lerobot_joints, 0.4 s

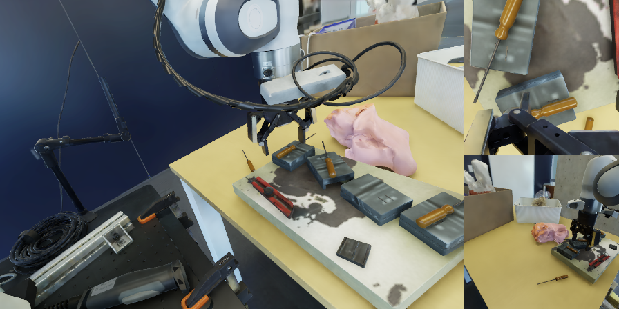R joints -11 29 9 -115 -5 142 -71, 600 -19 106, -2 1 -100, -95 32 2, 87. Camera 294 -361 377, 39 78 -49, 81 -55 -22
{"j1.pos": -10.6, "j2.pos": 29.1, "j3.pos": 8.6, "j4.pos": -114.6, "j5.pos": -5.2, "j6.pos": 141.9, "j7.pos": -70.6, "grip.pos": 100}

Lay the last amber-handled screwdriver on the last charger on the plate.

{"j1.pos": -3.6, "j2.pos": 28.1, "j3.pos": 8.8, "j4.pos": -116.7, "j5.pos": -6.4, "j6.pos": 144.1, "j7.pos": -59.6, "grip.pos": 100}
